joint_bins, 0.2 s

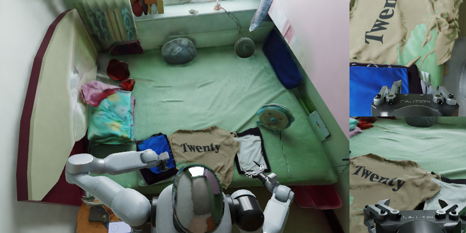R joints -93 73 74 96 4 -6 -64, 293 -436 191, 74 33 -58, 40 -91 0, 101. L joints -17 -32 89 -120 -57 41 1, 300 118 182, 9 -31 -95, -96 -27 0, 41. Camera -23 49 1462, 49 1 -87, -2 -100 -2

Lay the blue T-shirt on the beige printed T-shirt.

128 128 128 128 128 128 128 255 123 99 141 141 118 126 131 97
